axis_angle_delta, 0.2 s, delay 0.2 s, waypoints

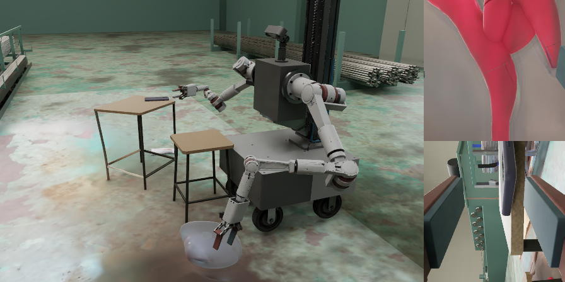R 346 -869 546, 90 43 -1, -1 0 -100, 39. L 559 619 317, 34 1 -94, -82 -49 -30, 78. Camera 983 1679 1142, -32 -88 -34, -94 34 0

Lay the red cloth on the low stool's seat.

right position: 0.0 0.0 0.0; rotation: 0.33 0.94 0.02 0.4; gripper: 4.0
left position: 0.1 1.7 -2.1; rotation: 0.31 0.37 -0.88 0.4; gripper: 7.8
